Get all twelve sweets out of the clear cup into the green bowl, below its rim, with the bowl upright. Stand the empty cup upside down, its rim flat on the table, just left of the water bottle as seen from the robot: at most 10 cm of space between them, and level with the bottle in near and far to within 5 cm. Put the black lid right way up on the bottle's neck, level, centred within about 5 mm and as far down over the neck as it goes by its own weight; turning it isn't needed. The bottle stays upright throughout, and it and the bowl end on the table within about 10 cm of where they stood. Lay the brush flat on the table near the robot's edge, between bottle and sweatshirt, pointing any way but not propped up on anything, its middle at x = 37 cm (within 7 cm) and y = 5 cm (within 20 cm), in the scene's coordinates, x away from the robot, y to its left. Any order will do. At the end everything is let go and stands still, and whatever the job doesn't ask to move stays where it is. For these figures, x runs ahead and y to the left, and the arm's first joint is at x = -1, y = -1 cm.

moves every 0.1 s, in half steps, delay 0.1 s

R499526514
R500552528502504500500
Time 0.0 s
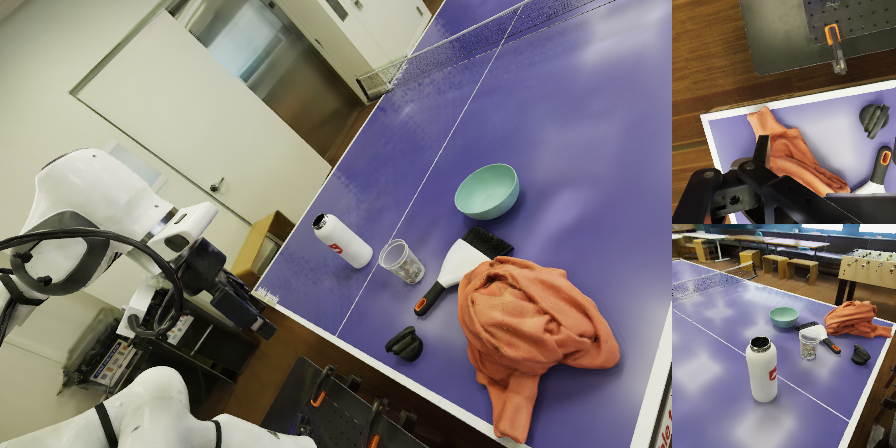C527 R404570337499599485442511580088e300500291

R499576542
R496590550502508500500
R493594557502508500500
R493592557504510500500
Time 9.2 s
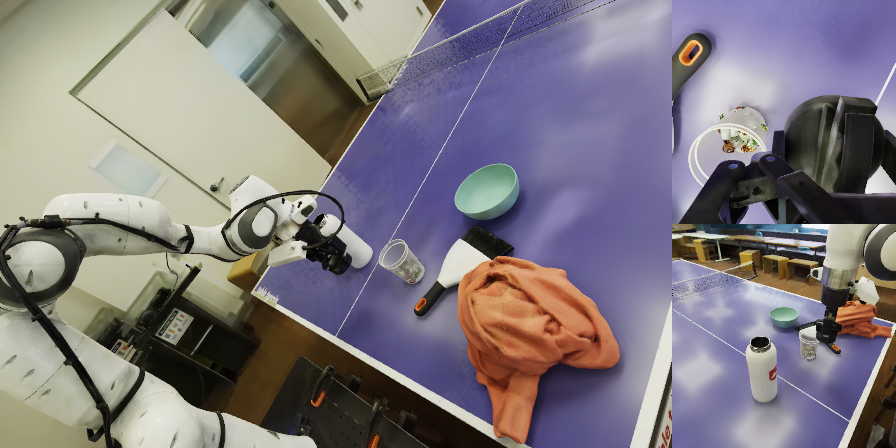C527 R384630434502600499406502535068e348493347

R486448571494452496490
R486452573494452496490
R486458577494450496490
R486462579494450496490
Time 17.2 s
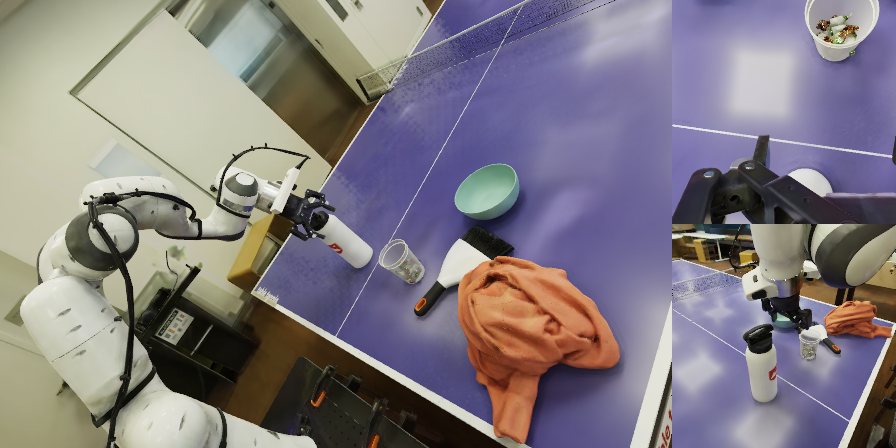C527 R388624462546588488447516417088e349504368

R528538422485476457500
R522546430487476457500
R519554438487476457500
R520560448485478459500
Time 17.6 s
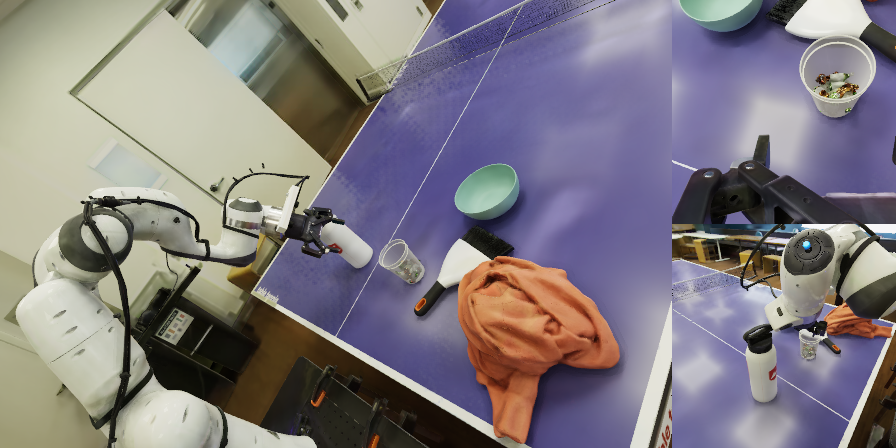C527 R392631450566574489464518409088e346504369

R523568456483478457500
R527570462482480455500
R528572470482480453500
R530574476482480451500
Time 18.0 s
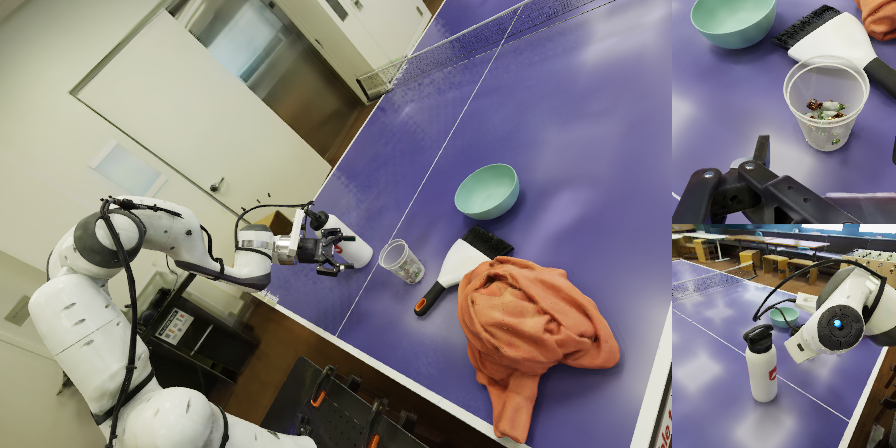C527 R396643442581558492480514403088e343510375

R529570484482480453500
R527562492485482457500
R524550500489486463500
R517528513496492472500
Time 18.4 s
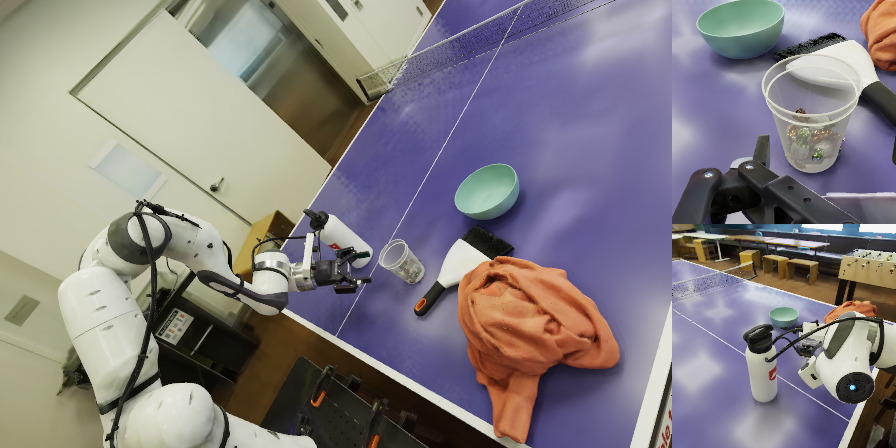C527 R399655436591541496494506400088e341519385

R516518519498494476500
R516512521498496480500
R514512519498496480500
R513512517499496482500
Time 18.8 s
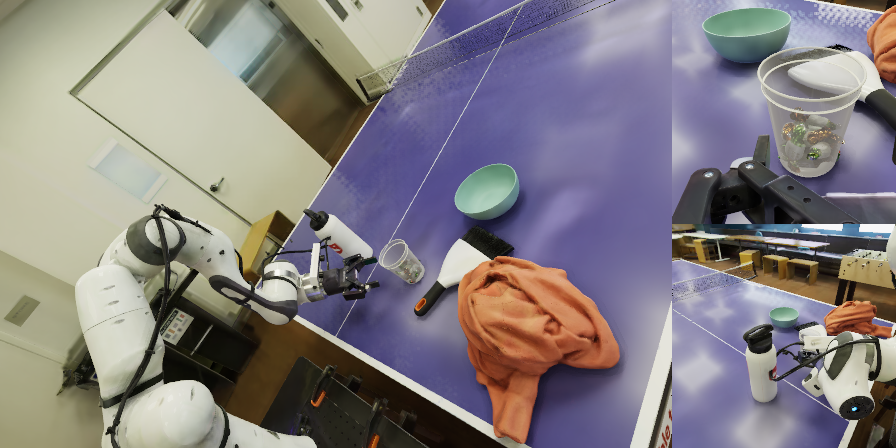C527 R401659435594534498498502400088e339526390

R509514515501496482500
R509512515501496482500
R507512515501496484500
R507512515501496484500
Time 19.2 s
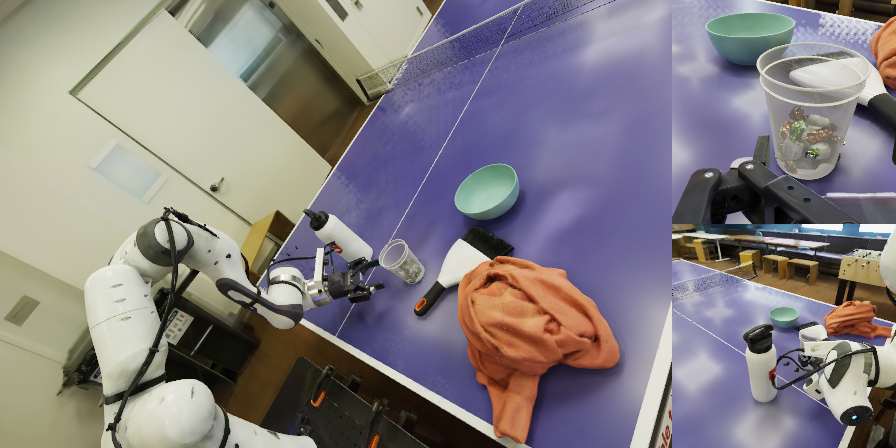C527 R402662435596529500501499400088e338530392

R505506516503498486500
R503500518505500490500
R501496518505500492500
R501492518505500492500
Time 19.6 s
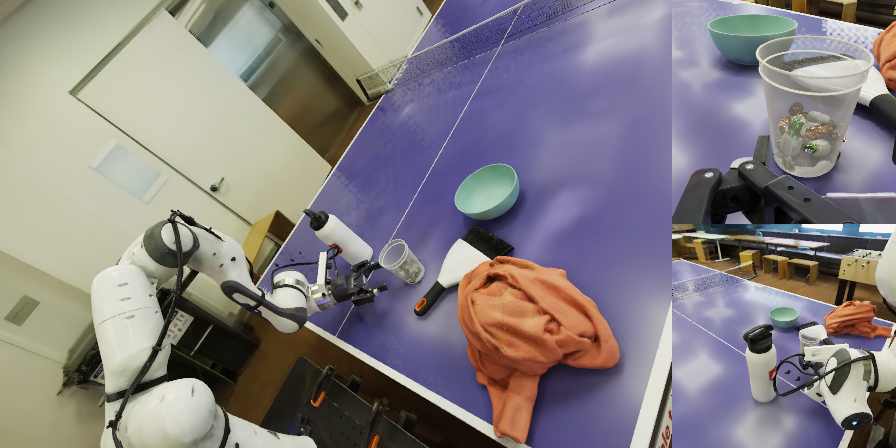C527 R403663435596526501502497400088e337533394

R501490518505500492500
R501490516505502492500
R499494514505502494500
R499500508
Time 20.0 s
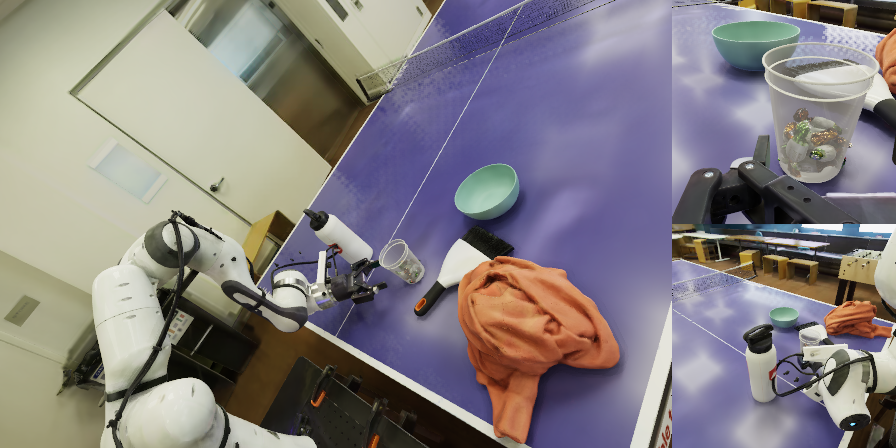C527 R403662436597523502502499400088e337534394

R498502502
R498502498
R498502496
R498500496
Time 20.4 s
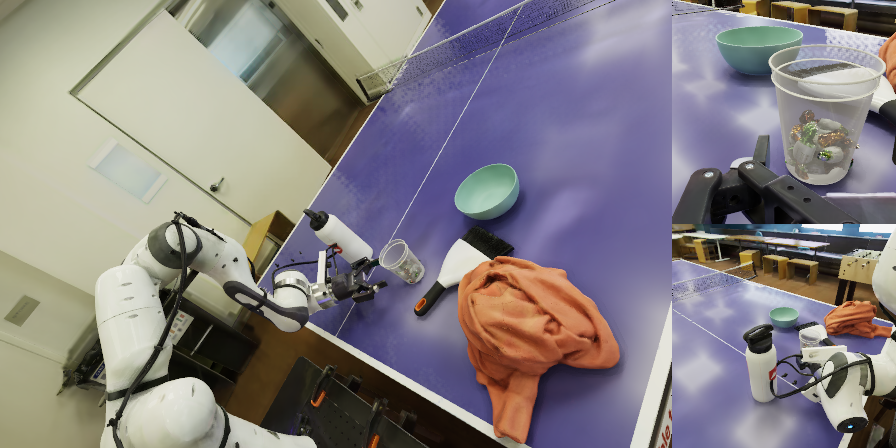C527 R403662437598522502502500400088e336535395

R500498496
R500498496
R500498496
R500498496
R500498496
R502498496
R502498496
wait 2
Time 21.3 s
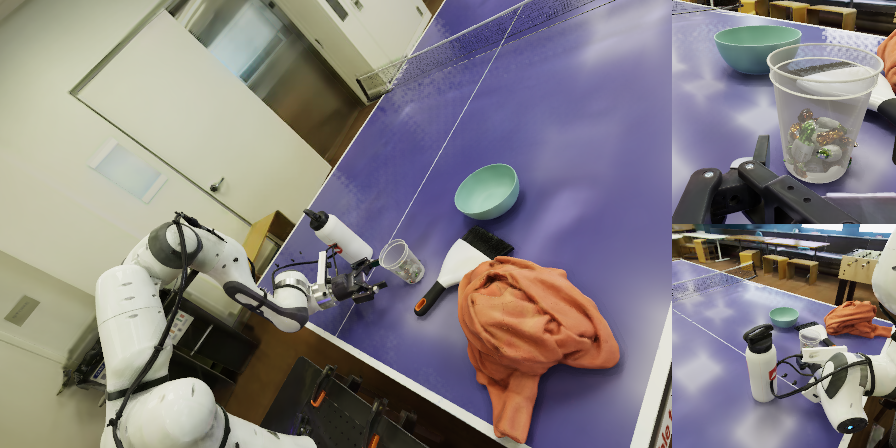C527 R403663437597522501501500400088e337535395

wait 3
R524504502
R546510500
R548512502
R555518506
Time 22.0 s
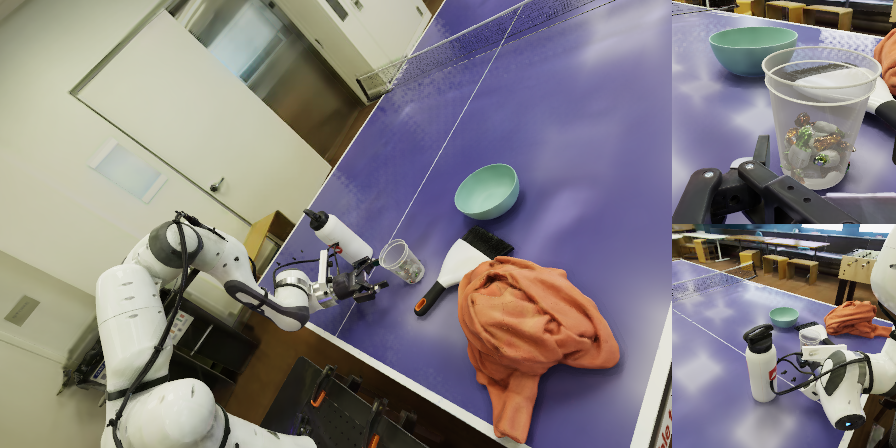C527 R407662435598522499499501400088e338535395

R551524512498494502500
R541524515498492502500
R537526515498490502500
R534528517496490502500
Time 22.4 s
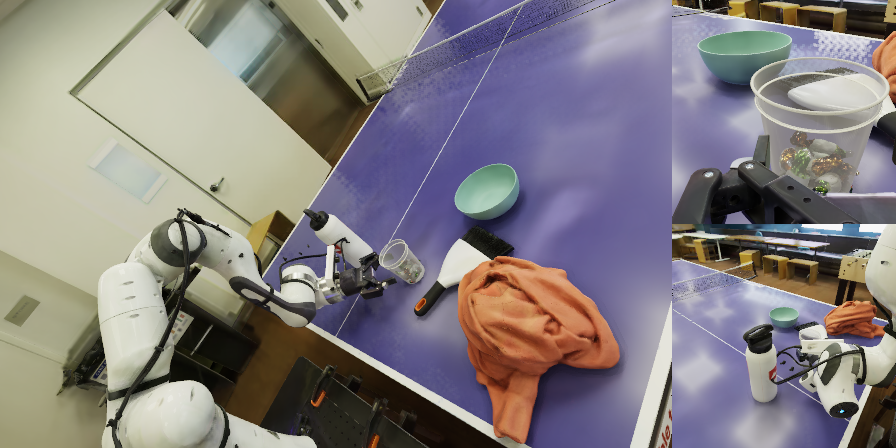C527 R413662435597522498498501400088e341535394

R529528516498492502500
R529528516498492502500
R527528516498492500500
R527528516496492500500
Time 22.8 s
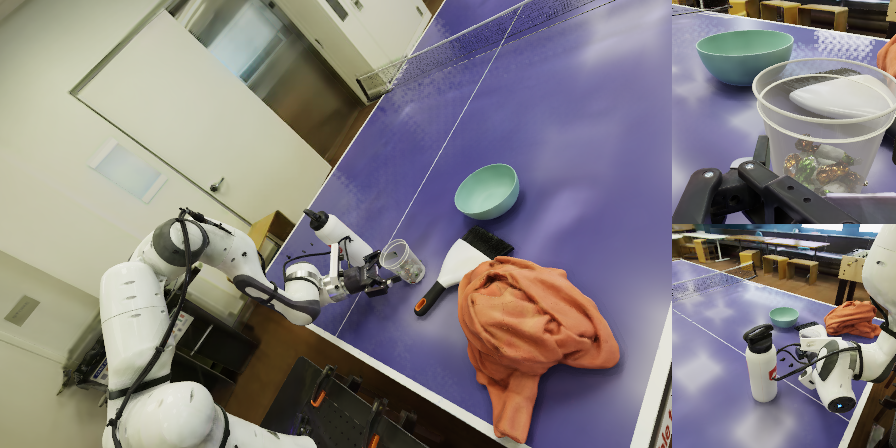C527 R416663435597522498498501400088e343536395

R527528514496492500500
R525526514496492502500
R519524515496492502500
R515522515496490502500
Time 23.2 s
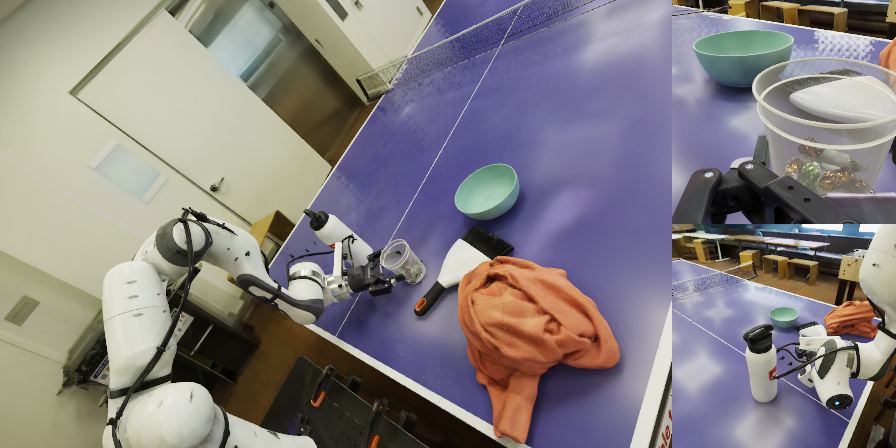C527 R418664435597522498498501400088e344537395

R511520515496490502500
R509520515496490500500
R507520513496492500500
R507520513496492500500
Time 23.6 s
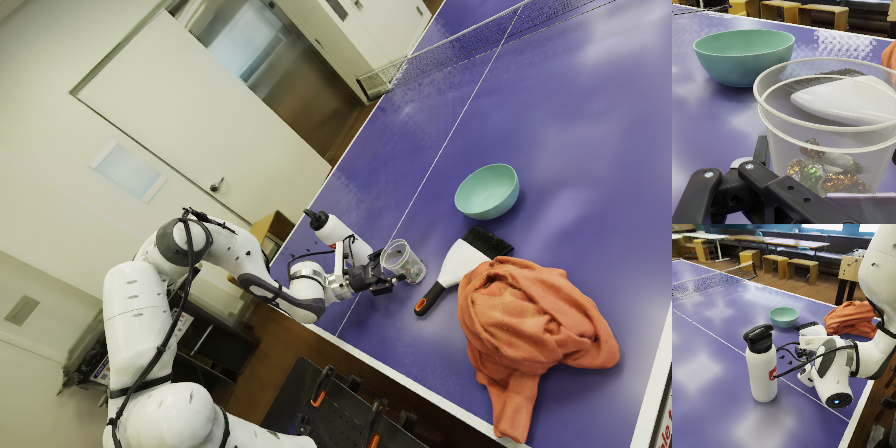C527 R419664436597522499499501400088e344537395

R507518511498492500500
R505512510
R502506506
R498500504
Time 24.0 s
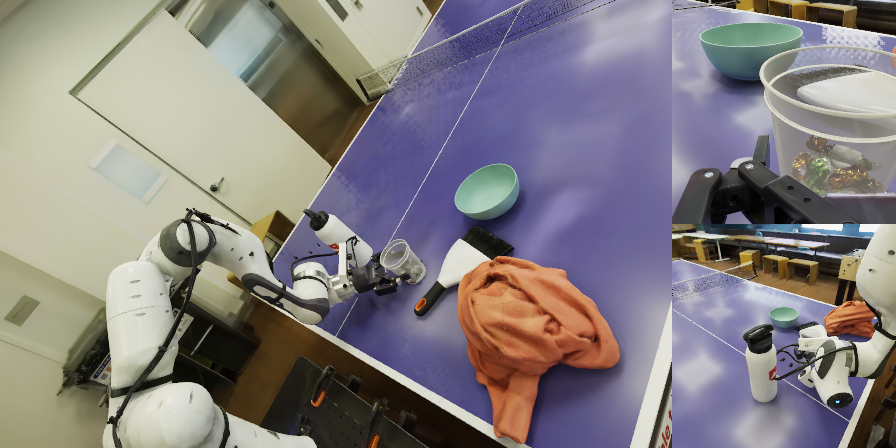C527 R420667437597523502502500400088e344539396

R496496502
R496496502
R498496500
R500496498
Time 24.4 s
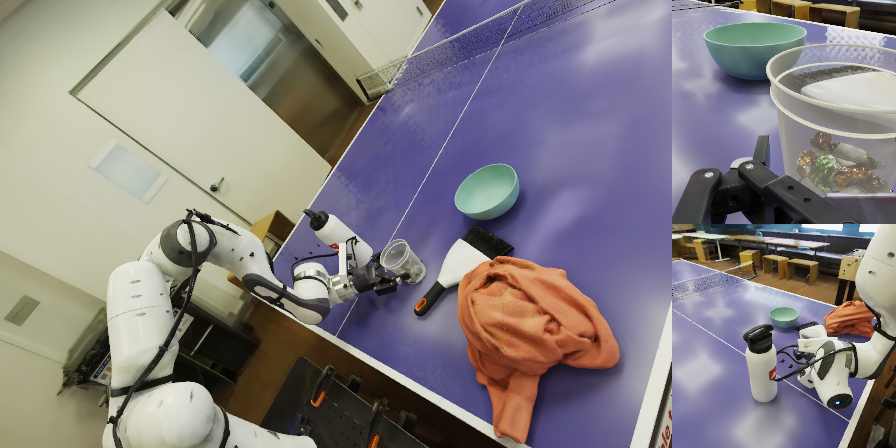C527 R419667438597523502503500400088e344539396

R502498496
R500498496
R500498496
hold
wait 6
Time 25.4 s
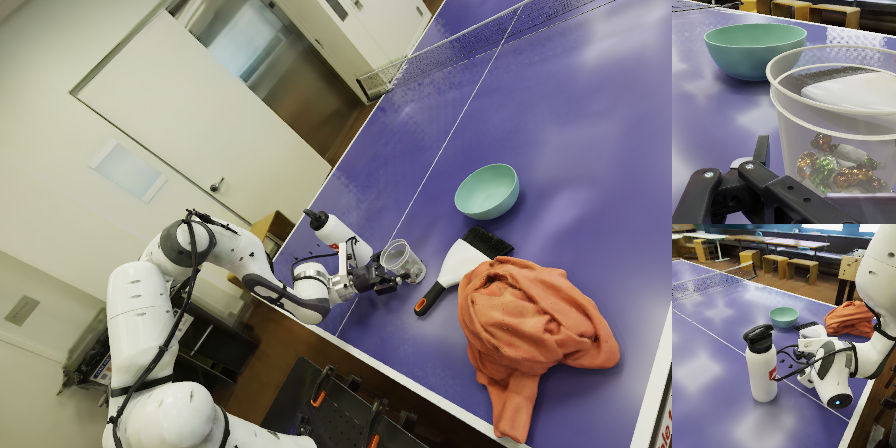C527 R420667438597522502502500400088e344539396

hold
R500498496500502502460
R500498496498502502460
R500498496498502502460
R500498496498502502460
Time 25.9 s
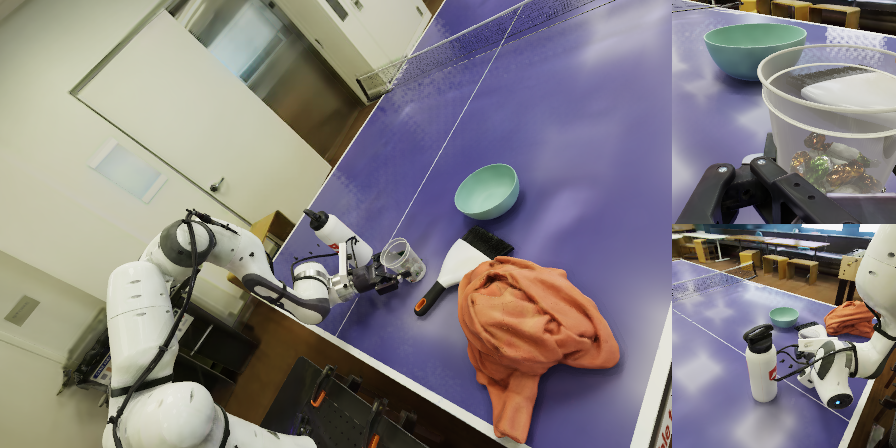C527 R420667438597522502502500400077e344539396

R500498496498502500460
R500496496498502500460
R500496498
hold
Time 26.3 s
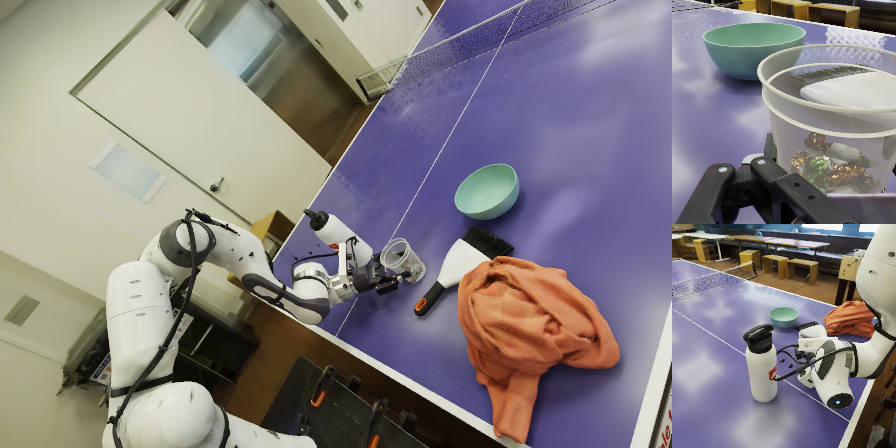C527 R420666437597523502502500400077e344539396

R513460509504502502490
R526424518510502501490
R549424534518502503490
R566438545526502504490
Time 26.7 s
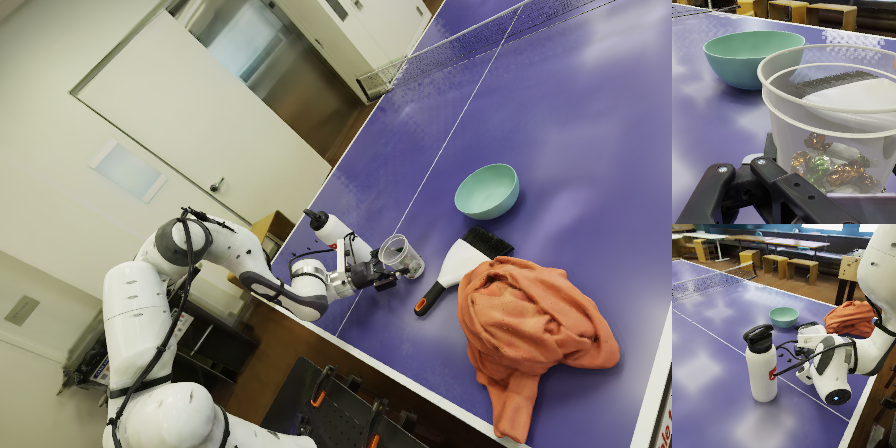C527 R422660439597523501500505400077e345535394

R574460550528500504490
R579480558532498503490
R582490566536498501490
R580494570536498501490
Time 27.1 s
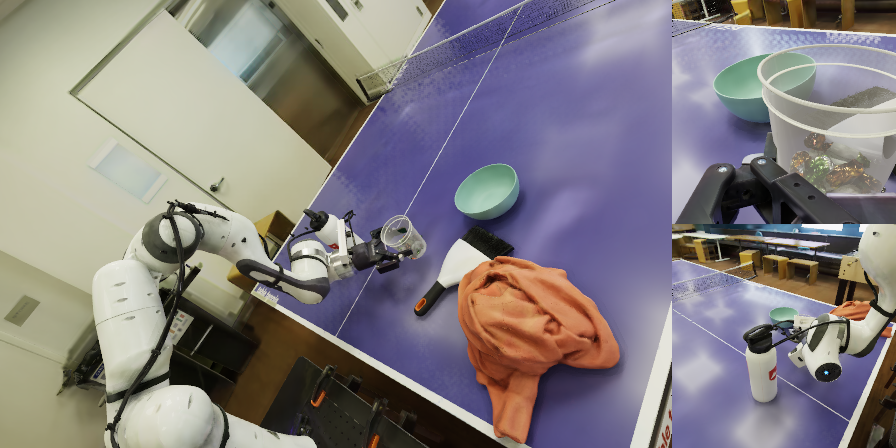C527 R433653444596526501496519402077e350531391

R580496574538498499490
R582500578538498499490
R581504578536498499490
R583508582536498499490
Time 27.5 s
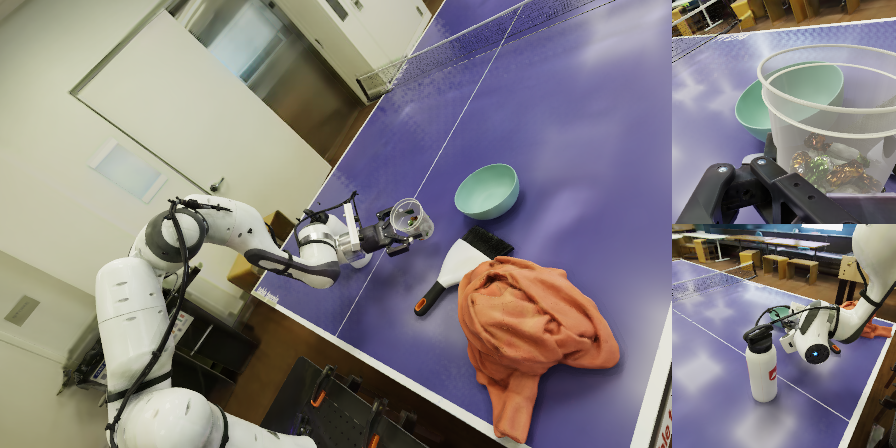C527 R444650452596528504493536407077e356532390

R585510583536498497490
R583510582536498497490
R585512583536498497490
R585512583538498497490
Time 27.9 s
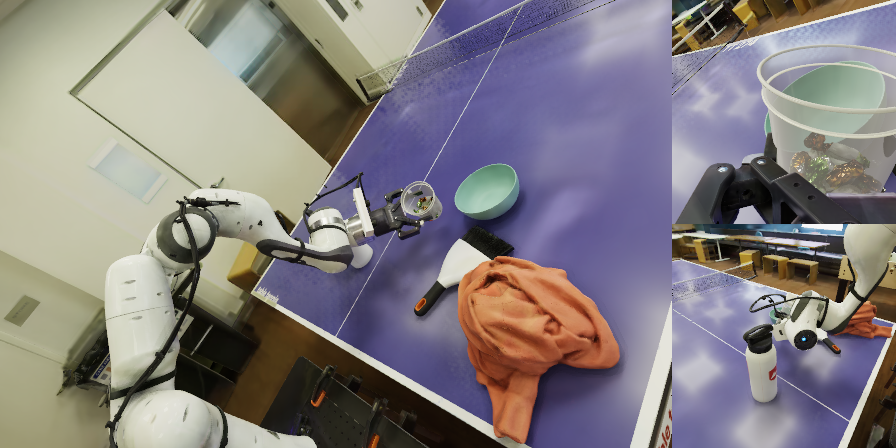C527 R456648460595529506490551414077e361536390

R583512584536498497490
R583512584536498497490
R583514586536498497490
R581514586536498497490
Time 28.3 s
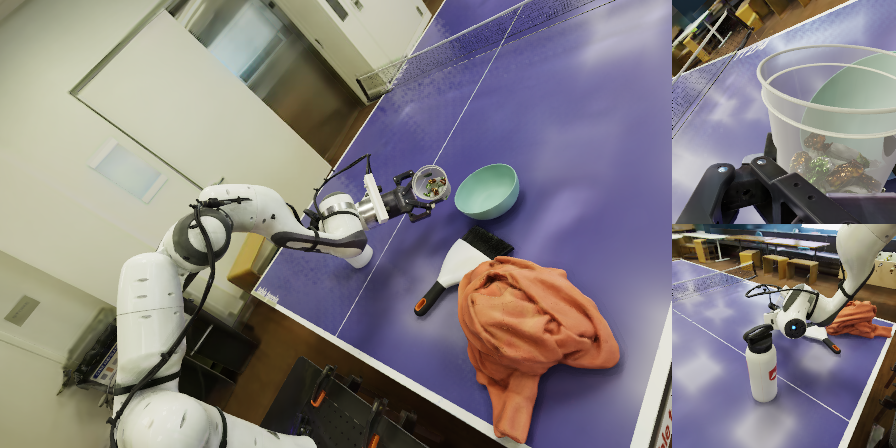C527 R467645469595529509487565425077e367542390

R579516586536498497490
R575518582534498497490
R556522568526498498490
R547524560524498498490
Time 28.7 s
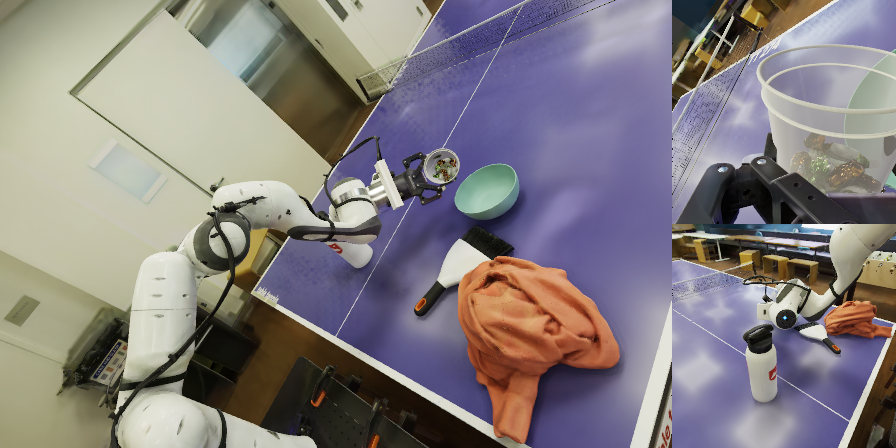C527 R478643477595529512486575436077e372550390

R539526555520498498490
R534524551520498498490
R530526546518498499490
R525526538514500499490
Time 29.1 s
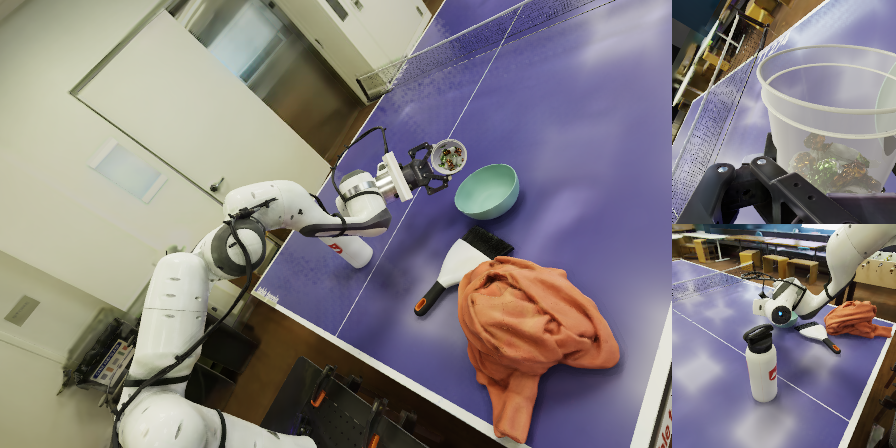C527 R484643482595528515485580442077e375556389

R521528532512500499490
R517528531512500499490
R514528529510500499490
R514528527510500499490
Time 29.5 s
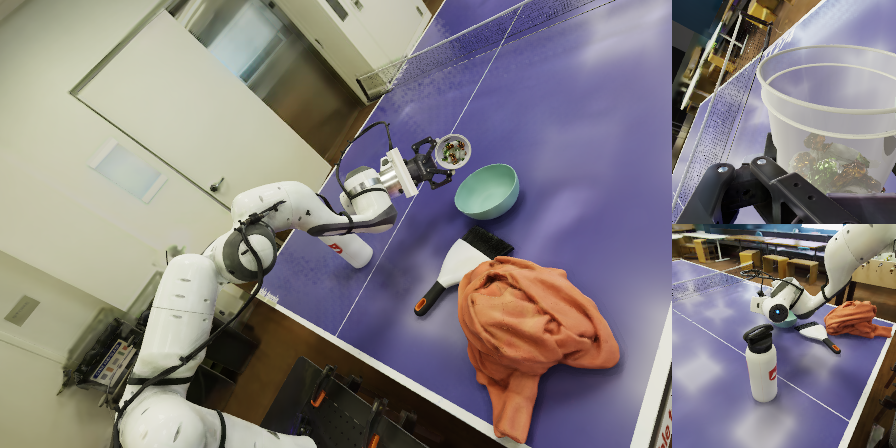C527 R487642485595527516485583447077e377561389

R512528525508500499490
R508528519
R503528516
R499528512
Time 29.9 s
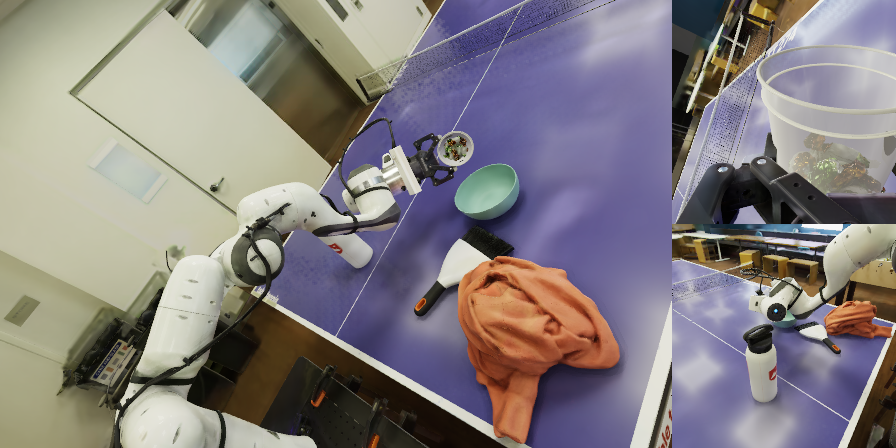C527 R489642487595527516485585450077e378565389

R497528512
R497528510
R497528508
R497526508
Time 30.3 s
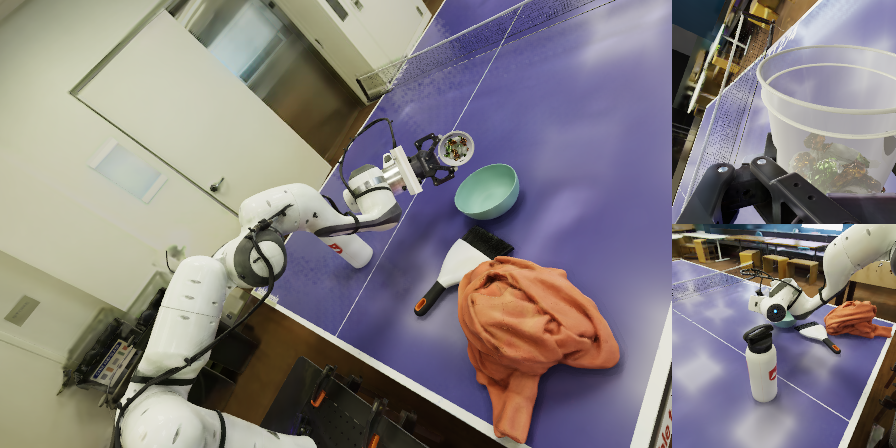C527 R489644488595527516485585450077e378567389

R498516506
R500504506
R502496504
R502492502
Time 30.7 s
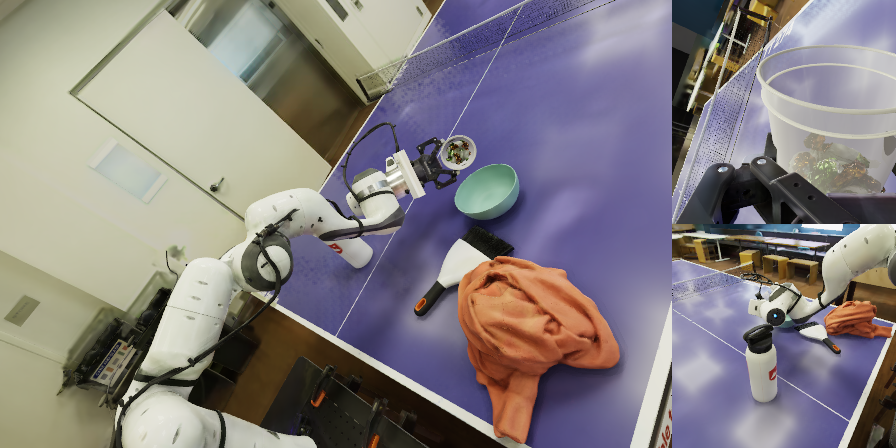C527 R488647488595527517485585450077e378570389

R500494500
R500498496
R498500496
R498500496
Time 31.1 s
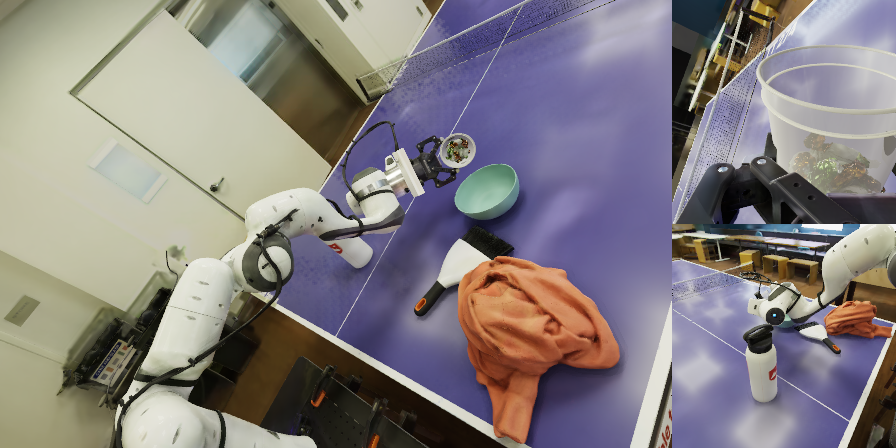C527 R489646489595526517485585450077e378571389

R501500488516506503490
R504498480531510506490
R506498473545512508490
R506496469551514508490
R503492468555514508490
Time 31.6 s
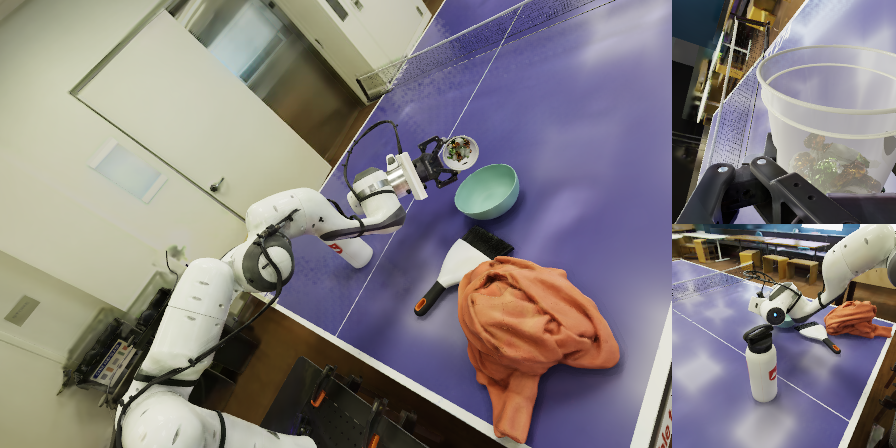C527 R490647487595527516480592466077e379570388

R503486468555512508490
R503482468555512508490
R503482466555512508490
R501484466555512508490
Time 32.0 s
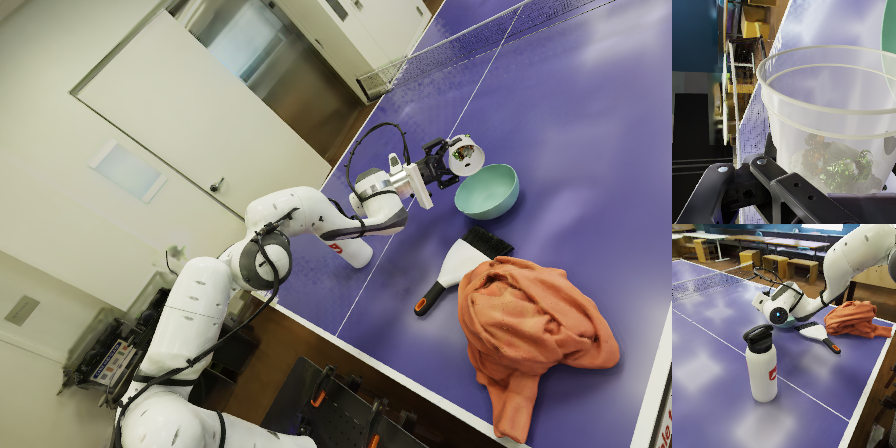C527 R492647483595527515474596494077e380568388

R501488466555510508490
R499490468547508506490
R498492470541506505490
R496492472537506505490
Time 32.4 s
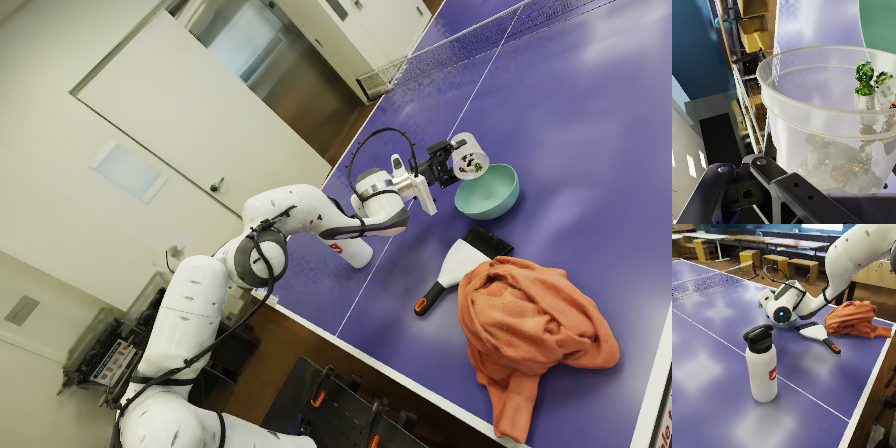C527 R493647480595527515471594519077e380565387

R496492474537506505490
R496492474535504505490
R498490474534504503490
R498490472534504503490
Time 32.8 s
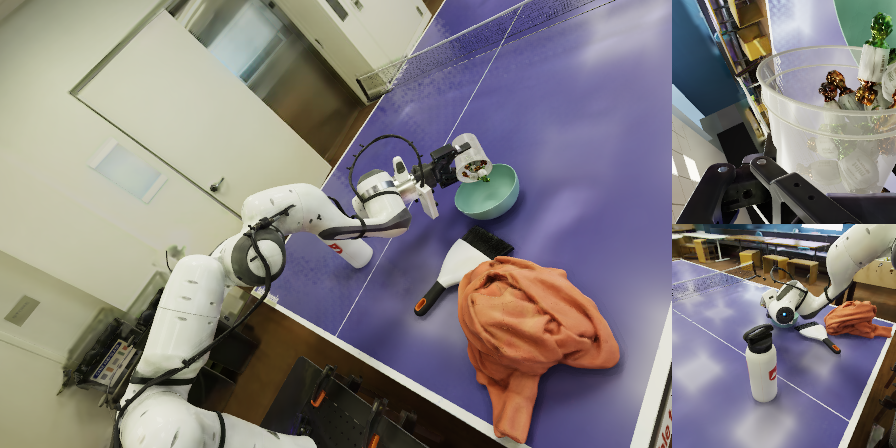C527 R493648477595527515470588537077e381563387

R498490472534504503490
R496488472534506503490
R496488474532506503490
R496486474532506503490
